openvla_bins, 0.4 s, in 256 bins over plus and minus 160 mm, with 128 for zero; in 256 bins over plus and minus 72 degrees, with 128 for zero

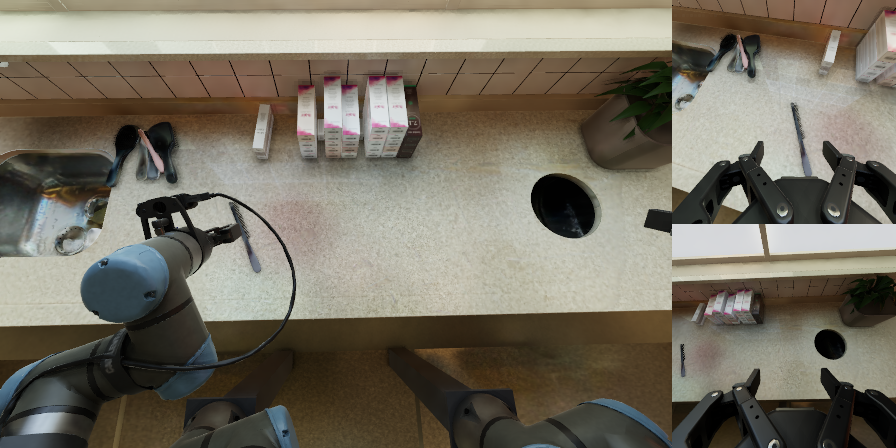R 404 -7 309, -3 -25 97, 100 0 3, 88. L -276 21 588, -15 -17 97, 96 -25 10, 88. Camera 728, 1 -28 -96

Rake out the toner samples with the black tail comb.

128 128 128 128 128 128 255 160 170 165 132 125 120 255
